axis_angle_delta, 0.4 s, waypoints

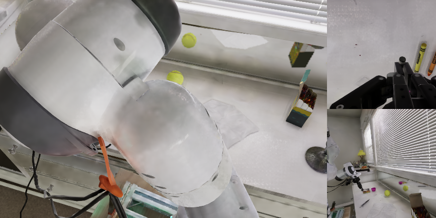R 257 405 70, 39 5 -92, -1 100 5, 8. Camera -219 -1 846, 56 24 -79, 40 -92 0

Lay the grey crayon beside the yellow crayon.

position: 1.4 1.9 -3.6; rotation: 0.18 -0.98 -0.04 7.4; gripper: 0.0
